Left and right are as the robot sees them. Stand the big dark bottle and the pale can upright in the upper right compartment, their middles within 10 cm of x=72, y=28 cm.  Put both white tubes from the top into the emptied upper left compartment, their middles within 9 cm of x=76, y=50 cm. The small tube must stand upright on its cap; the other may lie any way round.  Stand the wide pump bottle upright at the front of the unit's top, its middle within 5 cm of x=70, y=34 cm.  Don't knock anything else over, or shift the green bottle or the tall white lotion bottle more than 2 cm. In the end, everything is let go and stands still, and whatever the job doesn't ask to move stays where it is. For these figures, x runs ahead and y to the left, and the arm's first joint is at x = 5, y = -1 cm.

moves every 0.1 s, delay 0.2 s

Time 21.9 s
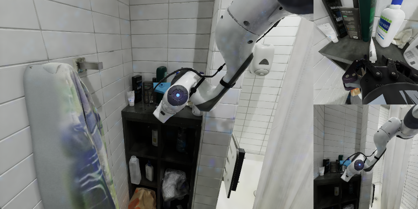C522 R517588446498552585600499503058e575478329

R497508507499499500460
R498506505499499500466
R498505502499500500471
R499505499499500499471
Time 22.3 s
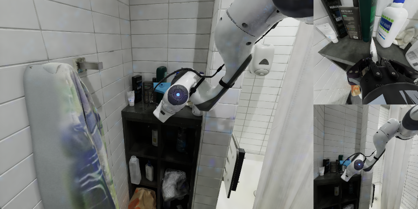C522 R517588448497553585600500503029e575479331

R499505498499500499471
R500505497
R500505497
R500505497
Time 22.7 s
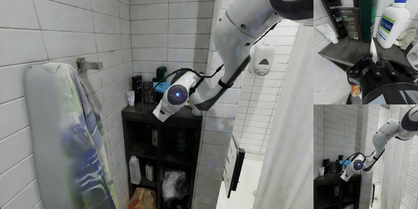C522 R516588449497552585600500503029e575480331

R500505497
R500505497
R500505497
R500505497
R500505497
R500499495
R500493492
R501485477
R502477462
R506476441
R510476424
R514476414
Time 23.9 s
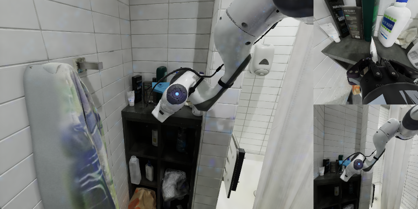C522 R515588447496553584600501504029e575479331

R518476409503503499490
R519479409504504499490
R520481409505505499490
R509507435505506499490
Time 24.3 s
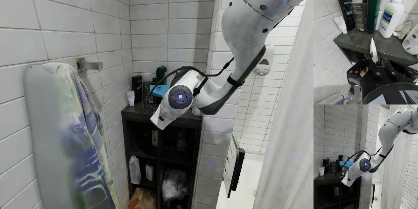C522 R512587424493557582600501508029e577471319

R497531460505506499490
R485555486505506500490
R475573504504506500490
R466583515503505500490
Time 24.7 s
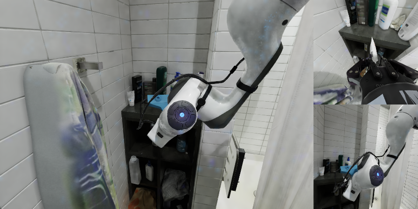C522 R511592405495556583600500506029e575468312

R459586521503504501490
R455587524503503501490
R453585525504503501490
R459580531504506501490
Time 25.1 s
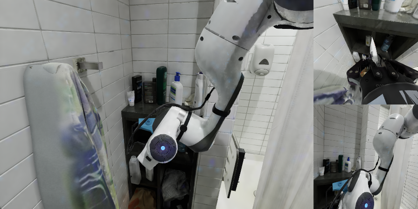C522 R502616406499556583600499502029e563482326

R465574537505508501490
R478559547505512500490
R490546553505515500490
R497528547505513499490
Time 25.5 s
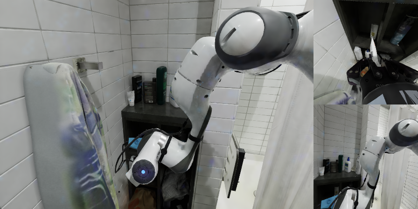C522 R492642412502557582600500498029e553506339

R498515538504510498490
R498503524504507498490
R498495514504504497490
R498490508504503497490
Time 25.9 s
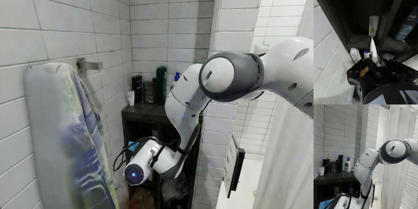C522 R491655424510556582599502486029e549522343

R499488505504502497490
R500487503503502497490
R500487502503501497490
R500488501503501497490
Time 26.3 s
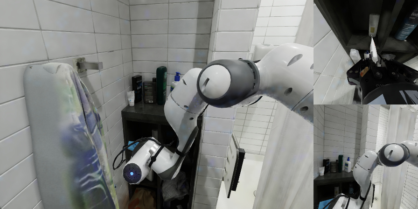C522 R491656426512556582599502484029e549526344

R500490500502500498490
R501492500
R502494501
R503496501
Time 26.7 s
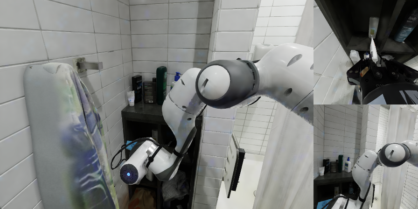C522 R490654426514554583599500484029e548525343

R504498500
R503500498
R502501496
R501501497
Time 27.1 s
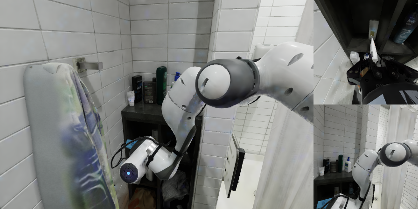C522 R490652427514553584599499484029e547525342

R500500498
R500500499
hold
hold
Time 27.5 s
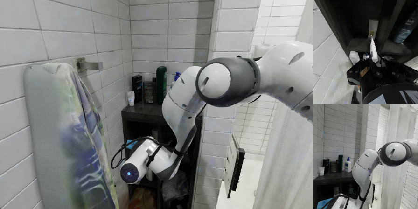C522 R491652427514553584599499484029e547524342

hold
hold
R500503501501502503490
R500503503502503505490
R501506507504506509490
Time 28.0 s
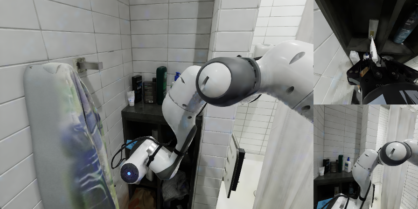C522 R491652426514553584599499484029e547524342

R501509510506508513490
R501512513508509516490
R500515516509510517490
R499517518511511518490
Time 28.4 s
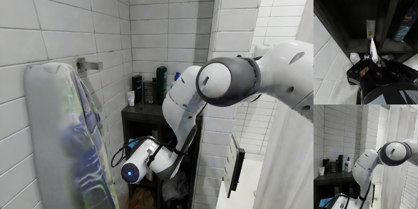C522 R492653427514553584597509478029e548524342

R498517519511511518490
R498518522511511517490
R500519525511511516490
R500517525509509512490
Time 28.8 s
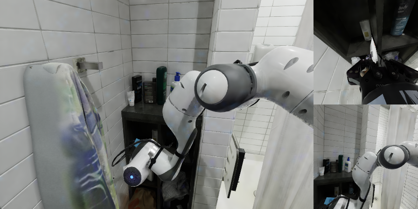C522 R493655430515550586591527469029e547528343

R501516524508507509490
R499512518506505505490
R498509514505503503490
R497507510505501501490
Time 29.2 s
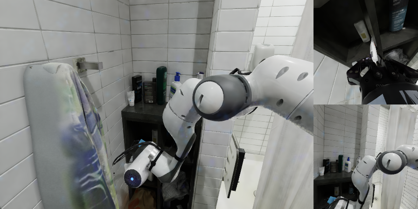C522 R495659434517547587584539462029e547534344

R497506508504501501490
R498505507504501500490
R498505506504501500490
R497505505504500500490
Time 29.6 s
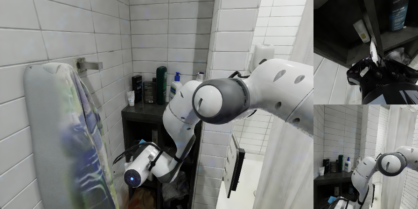C522 R495659436517546587583541462029e547536344

R497504502
R497502501
R497500500
R498498499
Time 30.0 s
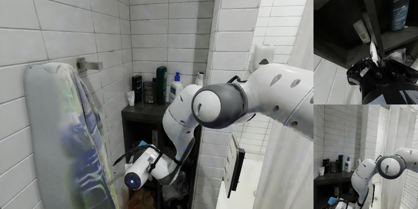C522 R495661437518543588583542463029e547539344

R499498499
hold
hold
hold
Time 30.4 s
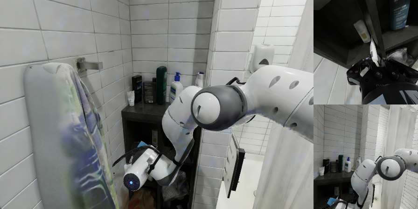C522 R494661437517543589583542463029e547540344

R502499504499501500490
R502499508
R503499515499503500490
R505501521499504500490
R506503525498505499490
R506506526498505499490
R505508523497505499490
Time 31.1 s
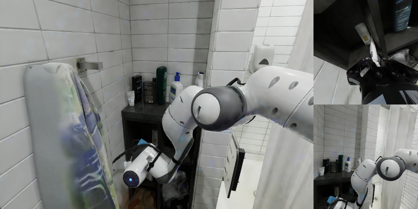C522 R494659441519541589582544462029e547541344

R503509520497504499490
R501510513497501499490
R499510507497498500490
R498509503496495500490
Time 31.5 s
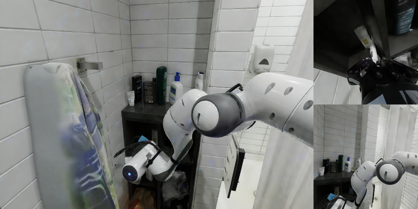C522 R495658447523540589580544459029e548545344

R497507502497493501490
R497505502497491501490
R499505501498491501490
R501504499498491501490
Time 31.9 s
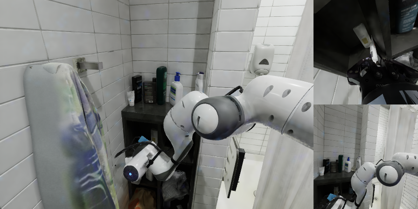C522 R494660448520541589581544462029e548547344

R501503497497490501490
R502503495496490501490
R502503494496490500490
R503503493495491500490
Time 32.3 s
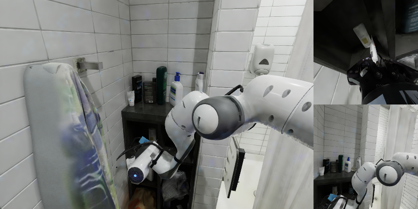C522 R493660450513539591584545469029e549547345

R503503492495491500490
R503503492495491500490
R504503492495490500490
R504503492496490500490
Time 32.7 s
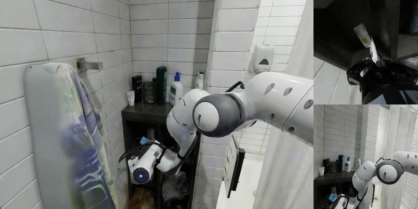C522 R491660450505539592586544476029e549545345

R505503492495491501490
R505503492495492500490
R505503492495492500490
R506503492495494500490
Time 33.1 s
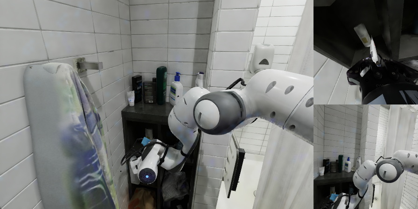C522 R491660450497539592588544484029e550543346

R507503493495496500490
R507503493495498500490
R507503493495498500490
R507503493495499500490
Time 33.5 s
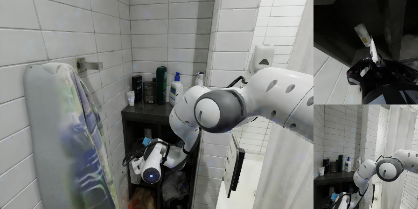C522 R490660450493539592589544488029e550542346

R507503493496499500490
R506503495
R504503496
R502503498
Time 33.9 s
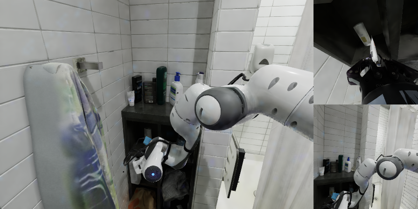C522 R491660449492542590589544488029e551540347

R501503499
R500503500
R500503500
R500503500
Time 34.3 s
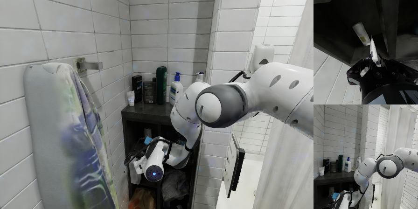C522 R492660448492543590589544487029e551539347

R500502499500502500490
R500502498500503500490
R500502496500506500490
R500502494500509500490
R500501487501509499490
R498500480501507498490
R496498473501502496490
R494496469500499495490
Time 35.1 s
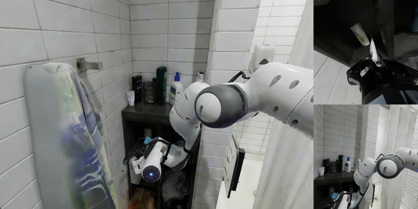C522 R492660446496543590587545482029e550538346

R491493478499495491490
R488491489498492487490
R485488499498490484490
R482486506498489483490
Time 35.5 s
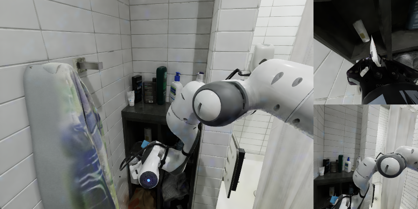C522 R490661439495544590590541484029e548536344

R479484510499489482490
R476483514499488482490
R474482515500488483490
R472482516500487483490
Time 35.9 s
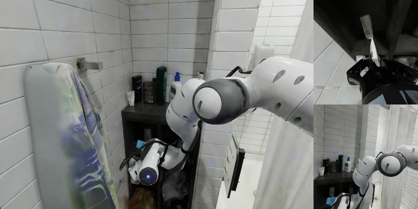C522 R487660438493549587596526494029e548534344

R473483516500488484490
R473485515501488484490
R477487514501491487490
R480490512502493490490
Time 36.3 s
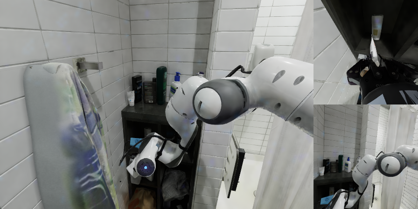C522 R482658441490553584599510506029e548534344

R483494514502496494490
R485497517502498497490
R485502528503499498490
R485505537503499499490
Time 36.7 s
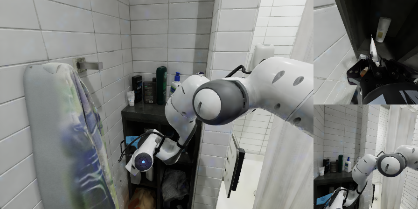C522 R479656442489555583599502512029e548535344

R485508544
R486510547
R487509541
R488508534
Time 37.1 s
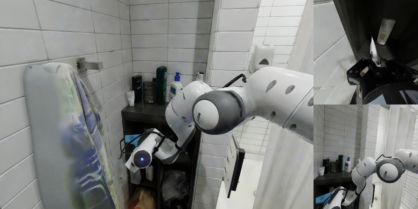C522 R478658449489555583599500513029e549543345

R489504524
R490500517
R493500511
R495501508
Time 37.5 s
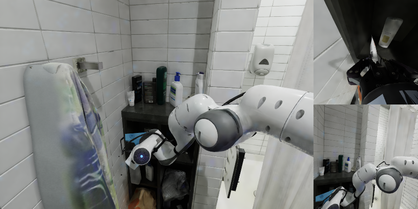C522 R476660456489554583599500514029e551555345

R497500506
R498500505
R499500505
R499500504
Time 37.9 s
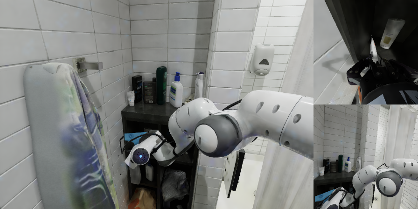C522 R475660457488553584599500514029e552558344

R499500504
R499500504
R499500504
R499498504500501499524
R499496504500501499524
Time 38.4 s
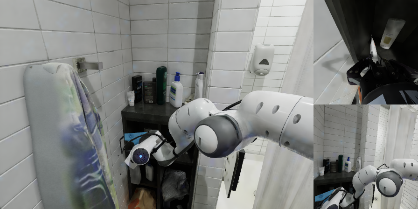C522 R475660457488553584599500514029e552559344

R499494504500501499524
R499491505500500500517
R498482505501500500508
R499476504
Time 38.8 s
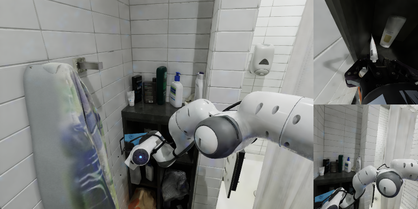C522 R475662457489554583599500513049e552559344

R501468491506505500500
R503462479510509500500
R503455468516512500509
R502449460520512500509
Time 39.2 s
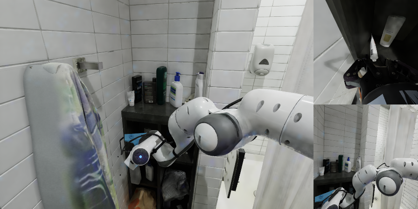C522 R475661455489554584599501512053e550556344

R502450466519508499515
R504453476516504499508
R507460491511502500506
R509466502508501500500
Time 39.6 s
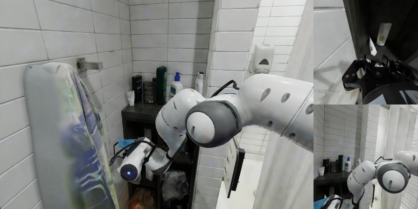C522 R473655443498542591600500502067e542544339

R508470507506501500500
R505473507506500500500
R501475506505500501500
R499476505505500501500
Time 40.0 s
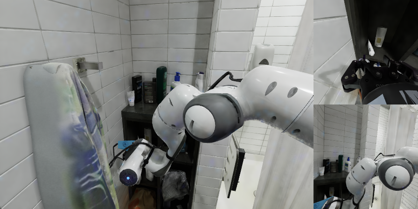C522 R475652441499539592600499501070e540539337

R498479504504500501500
R499486502503500500500
R499493500
hold
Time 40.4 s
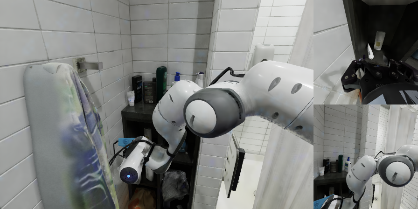C522 R475647442499536593600500501070e540536337

R499502499
R499502500
R499502501
R499502502
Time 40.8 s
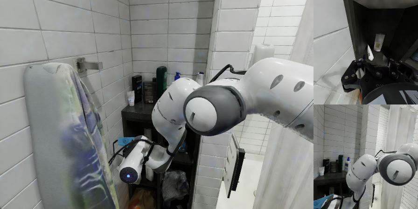C522 R475645442499534594600499501070e540535337

R499502502
R499502502
R499502501
R499502501
R499502501
R499502501
R499502501
R499502501
R499502501
R499501501
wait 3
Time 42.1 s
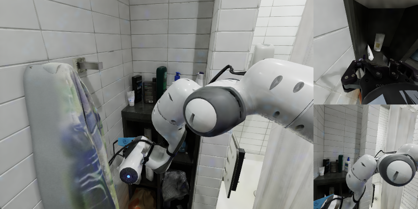C522 R475646442499534594600499501070e540535337

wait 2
R502499504500501500500
R504498508501501500500
R509496518503503500500
R514494527505504500500
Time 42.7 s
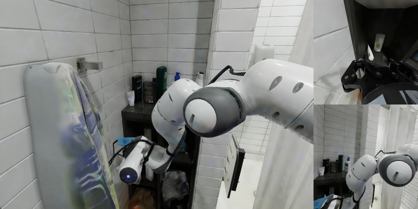C522 R475646443499534594600500501070e540536337

R519492535507505500495
R521492540508506500495
R521492541508506500494
R519493541508506500500
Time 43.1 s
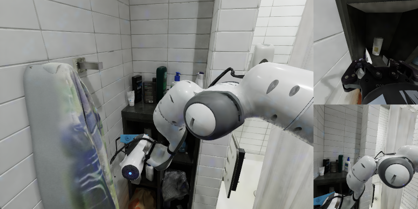C522 R478643448501530595600500499069e540537338

R515496537506504499500
R511498534504503499500
R508500530502502499500
R506502528
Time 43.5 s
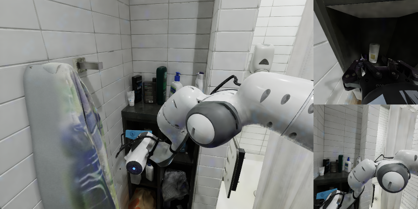C522 R484640461506522597600501494063e543545340

R504503524
R503504521
R502504515
R501504509
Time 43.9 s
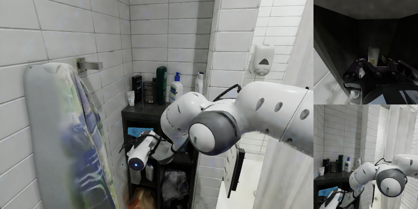C522 R486640468507519598600501493063e546551341

R500504505
R500503503497501499500
R501503502497501499500
R501503502497501499500
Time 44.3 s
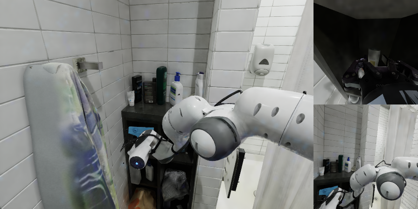C522 R486640471507519598600501493063e547555342

R502503501
R502502501
R502502500
hold
